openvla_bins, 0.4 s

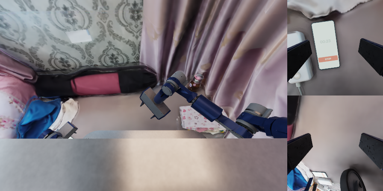R 22 88 792, -23 36 90, 65 75 -13, 85. L -439 248 795, -23 32 92, 60 -70 39, 84. Base. Camera 901, -1 -50 -86

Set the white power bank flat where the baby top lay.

128 128 128 128 128 128 255 128 128 128 128 128 128 253 123 131 136
